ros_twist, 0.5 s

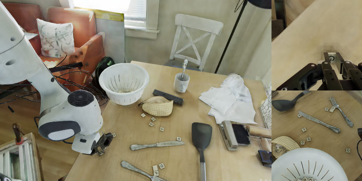R 348 11 21, 0 0 -100, 100 2 0, 17. Camera 322 -340 686, 37 62 -69, 86 -51 -1

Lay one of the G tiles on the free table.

twist: {linear: {x: 0.000, y: 0.000, z: 0.000}, angular: {x: 0.00, y: 0.00, z: 0.01}}
gripper: {position: 0.000}
